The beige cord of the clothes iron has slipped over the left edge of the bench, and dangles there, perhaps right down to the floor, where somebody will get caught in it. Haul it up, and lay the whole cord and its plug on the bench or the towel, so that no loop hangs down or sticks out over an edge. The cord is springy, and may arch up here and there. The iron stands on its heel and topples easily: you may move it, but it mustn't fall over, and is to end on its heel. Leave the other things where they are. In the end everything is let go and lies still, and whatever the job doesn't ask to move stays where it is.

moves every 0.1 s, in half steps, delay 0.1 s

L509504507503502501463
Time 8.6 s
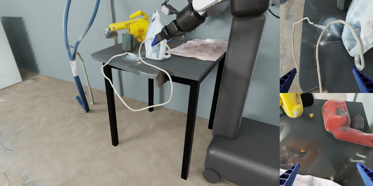C529 R576564598427560532542503591104e684518543 L522563475446558560574500567104e599482396

L520506512503502503463
L526510516503502503476
L526510516505502502495
L526510516506504504500
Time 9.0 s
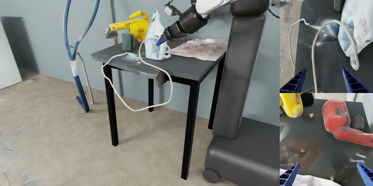C529 R576564598427560532542503591104e684518543 L525564478445556562575500566067e602484397

L518508508
L518508508503502501500
L522508513503502503500
L526510516505502502500
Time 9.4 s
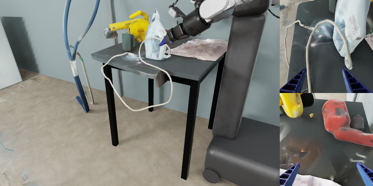C529 R576564598427560532542503591104e684518543 L529565480445552565577500564067e604485398

L525510514505502502500
L522508513
L520508512503502503500
L519506510
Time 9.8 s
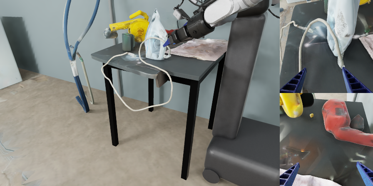C529 R576564598427560532542503591104e684518543 L533567483445549567577500563067e607487399

L516508509503504501500
L514506509
L514506507501502502500
L509502507
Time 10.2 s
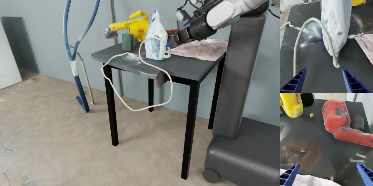C529 R576564598427560532542503591104e684518543 L536568484446547569579500562067e607488400

L509504505503500501500
L510504504
L511506506503502501500
L509504507
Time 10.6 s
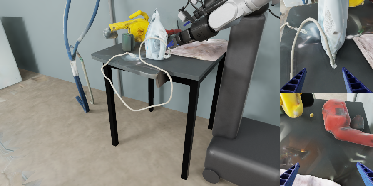C529 R576564598427560532542503591104e684518543 L538568485445545570579500562067e609488401

L509504505
L509502505501502502500
L511504506
L511504506
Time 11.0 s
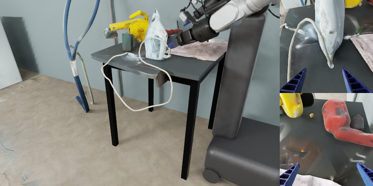C529 R576564598427560532542503591104e684518543 L539569486445544571579500561067e609489401

L509502507503502501500
L509502507
L510506504
L509504505501502502500
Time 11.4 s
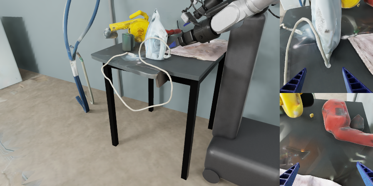C529 R576564598427560532542503591104e684518543 L541569487446543572580500560067e610490402

L506502504
L503502503
hold
hold
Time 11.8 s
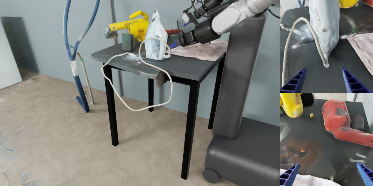C529 R576564598427560532542503591104e684518543 L542570488446543572580500560067e610490402

hold
L494506511
L488510518
L485512521
L485512521
L491508514
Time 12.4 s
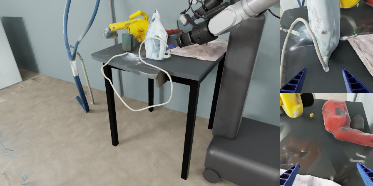C529 R576564598427560532542503591104e684518543 L539572491446543573580500560067e609494404

L491508514
L488512518
L483512522
L485512521
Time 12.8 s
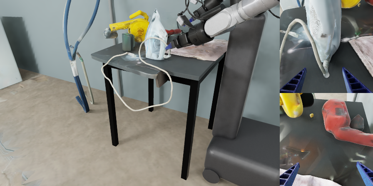C529 R576564598427560532542503591104e684518543 L537573495446543573580500560067e607498406

L490510517
L491510514
L489510515
L489508515
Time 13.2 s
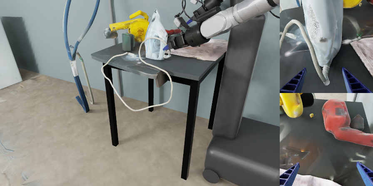C529 R576564598427560532542503591104e684518543 L534575498446543573580500560067e606501408

L491508514
L492508512
L494508511
L494506511
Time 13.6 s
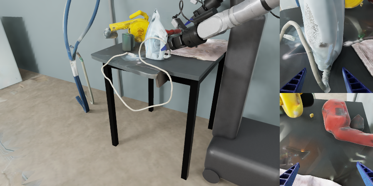C529 R576564598427560532542503591104e684518543 L532577501446543573580500560067e604504410

L495506509
L494504507
L496506506
L497506508502498499500
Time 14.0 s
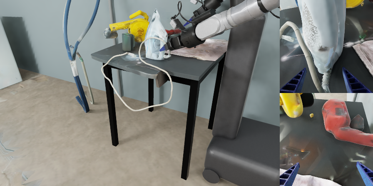C529 R576564598427560532542503591104e684518543 L531578502446543573580500560067e603506411

L497506508
L495504509
L494504507
L496504506
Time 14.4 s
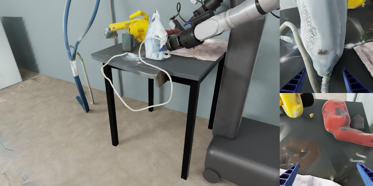C529 R576564598427560532542503591104e684518543 L530579504445542572580500560067e603507412

L497506508
L495506509
L495504509
L496504506
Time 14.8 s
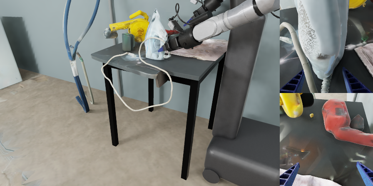C529 R576564598427560532542503591104e684518543 L529579505445542572580500560067e602509413

L499502503500502500460
L501502502500502500460
L500502500500500500460
L500502500500500500461
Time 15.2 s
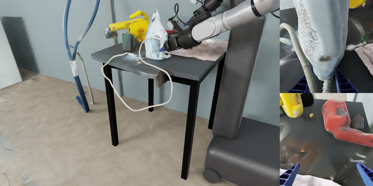C529 R576564598427560532542503591104e684518543 L529580506446542573580500560040e601509414

L500502500500500500460
L500500500500500500460
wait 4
L492498507
L483496516
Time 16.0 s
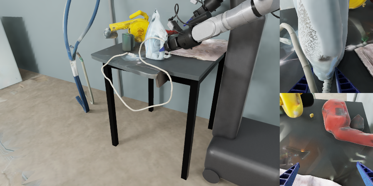C529 R576564598427560532542503591104e684518543 L528580506446542573580500560040e601510414

L480496514
L480494514
L478494520
L475494523
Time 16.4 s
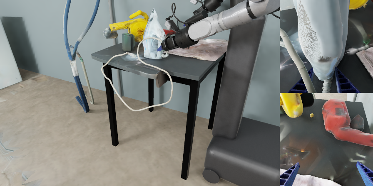C529 R576564598427560532542503591104e684518543 L526580509446543573580500559040e599511416

L481494516
L483494516
L480494521500500500490
L478492526
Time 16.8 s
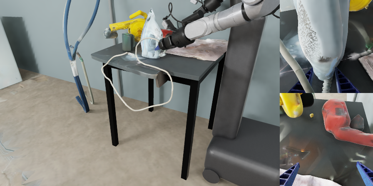C529 R576564598427560532542503591104e684518543 L523580512446543573580500559040e597514418

L500500500
L500500500
L504504494
L497500503
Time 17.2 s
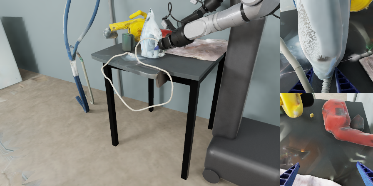C529 R576564598427560532542503591104e684518543 L522580513446543573580500559040e597514418

hold
hold
L497496508
L495492515
L494490522503502501490
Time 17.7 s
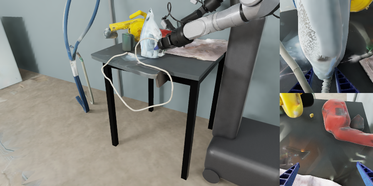C529 R576564598427560532542503591104e684518543 L522580514446543573580500559040e596515419

L493490525
L492490529
L494490533
L493490535
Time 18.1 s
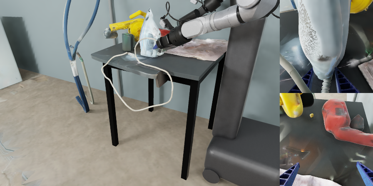C529 R576564598427560532542503591104e684518543 L521580518447543573581499559040e595516421

L493490526
L497490525503502503490
L499490530
L500490537
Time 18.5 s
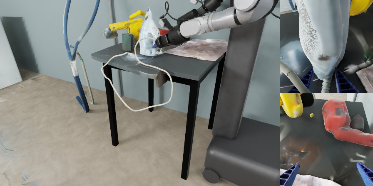C529 R576564598427560532542503591104e684518543 L520579523447543573581500558039e595519425

L500490528
L501492525501502504490
L506492530
L510492535503504501490
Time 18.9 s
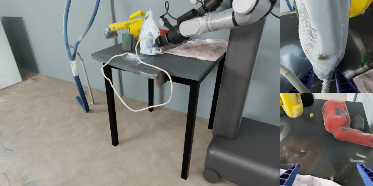C529 R576564598427560532542503591104e684518543 L521579528448543574581500558039e596521428

L511492534
L505492524
L510492524
L511492528501502502490
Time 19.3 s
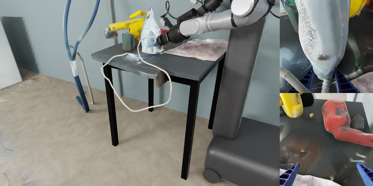C529 R576564598427560532542503591104e684518543 L523580532449543575582500557039e596522432

L514492531
L515492533
L514492531503504501490
L514492529e498504512
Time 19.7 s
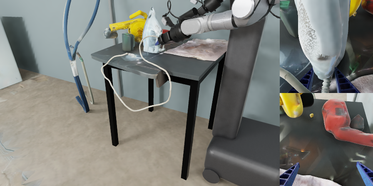C529 R576564598427560532542503591104e684518543 L526580537449543575583500556039e599524436

L514494529
L517494532
L516494530502502499490
L514494525e497504510
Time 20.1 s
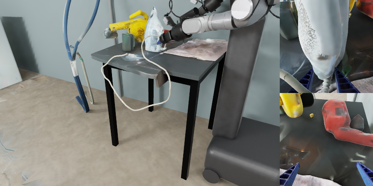C529 R576564598427560532542503591104e684518543 L529580542450543575584500555039e600525439

L509494516
L509494518501504502490
L509496518
L513496521
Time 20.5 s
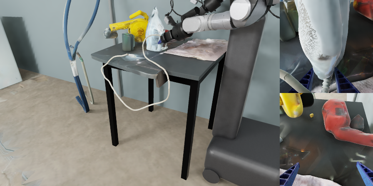C529 R576564598427560532542503591104e684518543 L530580545451543576584500554039e599525440

L512496519
L511496517502504499490
L510496515e492502501
L508498514
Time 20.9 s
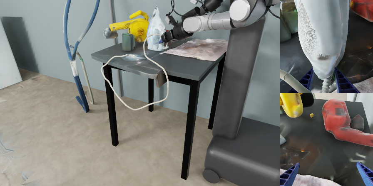C529 R576564598427560532542503591104e684518543 L532580548452543576585500553039e600526442

L506498510
L506498510
L509498512
L510498513
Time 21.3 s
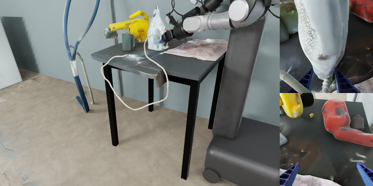C529 R576564598427560532542503591104e684518543 L533580549452543577585500553039e599526443

L510498513e491502499
L509498512500502500490e488502498
L511498511
L511500511
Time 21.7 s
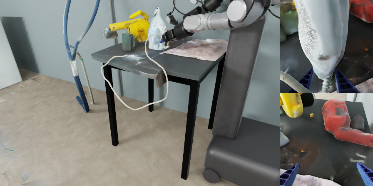C529 R576564598427560532542503591104e684518543 L534580551453543577585500553039e599526443

L512500513
L512500513500504500490
L511500511e489502500
L507500508500502500528
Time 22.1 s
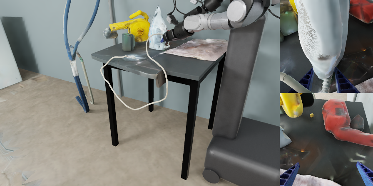C529 R576564598427560532542503591104e684518543 L535580553453543577586500552039e599526444

L506500504500502500528
L503500503500500500524
L500498500500500500505
hold
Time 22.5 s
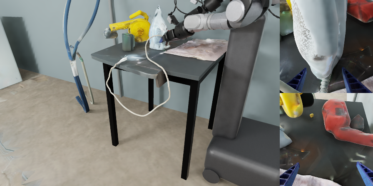C529 R576564598427560532542503591104e684518543 L536580553454544577586500551065e598526444

hold
hold
hold
hold
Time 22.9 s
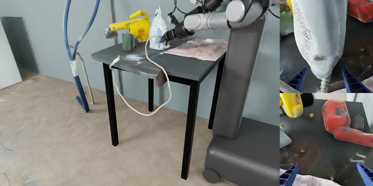C529 R576564598427560532542503591104e684518543 L536580553454544577586500551066e598526444

hold
hold
hold
hold
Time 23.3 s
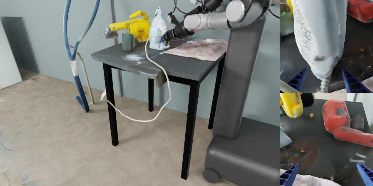C529 R576564598427560532542503591104e684518543 L536580553454543577586500551066e598526444

hold
hold
hold
hold
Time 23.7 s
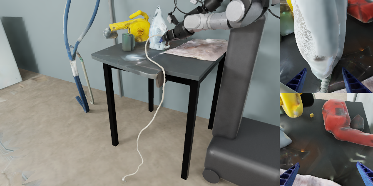C529 R576564598427560532542503591104e684518543 L536580553454543577586500551066e598526444

hold
hold
hold
hold
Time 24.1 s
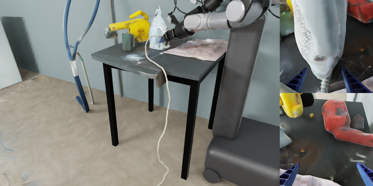C529 R576564598427560532542503591104e684518543 L536580553454543577586500551066e598526444

hold
hold
hold
hold
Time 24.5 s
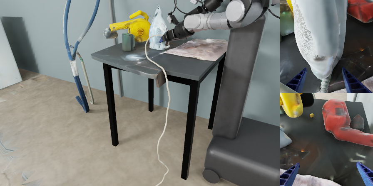C529 R576564598427560532542503591104e684518543 L536580553454543577586500551066e598526444

hold
L505496491
L510490483
L514486477
L515486479
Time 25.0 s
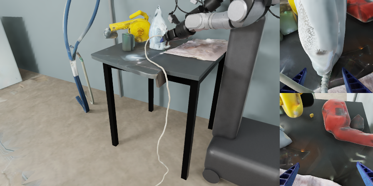C529 R576564598427560532542503591104e684518543 L537579551454544577586500551066e599526442

L515486479
L510492487
L509492486
L512488482e500490474
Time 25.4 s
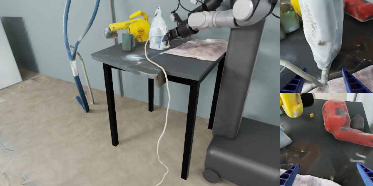C529 R576564598427560532542503591104e684518543 L539577547454544577586500551066e602524437

L513486478e501488470
L513486480
L514486477
L514486477
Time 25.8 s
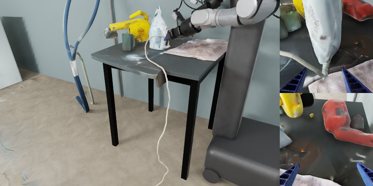C529 R576564598427560532542503591104e684518543 L542574543454544577586500551066e603522432

L514486477
L512486480
L511488478
L508488477
